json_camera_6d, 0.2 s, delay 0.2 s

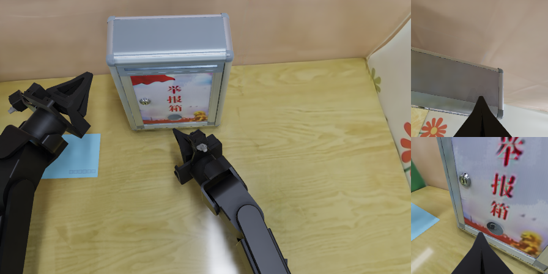R -60 -7 712, -58 -68 45, 81 -52 27, 0. L -210 -103 603, 49 -80 34, -21 -49 -85, 0. Camera 764, 5 -37 -93
{"right": {"position": [-0.060, -0.007, 0.712], "rotation": [-0.049, -0.527, -0.849, 0.812, -0.515, 0.273], "gripper": 0.000}, "left": {"position": [-0.210, -0.103, 0.603], "rotation": [-0.844, -0.347, 0.408, -0.208, -0.488, -0.847], "gripper": 0.000}}

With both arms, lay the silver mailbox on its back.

{"right": {"position": [0.037, -0.038, 0.660], "rotation": [-0.090, -0.525, -0.846, 0.788, -0.557, 0.262], "gripper": 0.000}, "left": {"position": [-0.210, -0.104, 0.603], "rotation": [-0.844, -0.347, 0.409, -0.209, -0.488, -0.847], "gripper": 0.001}}
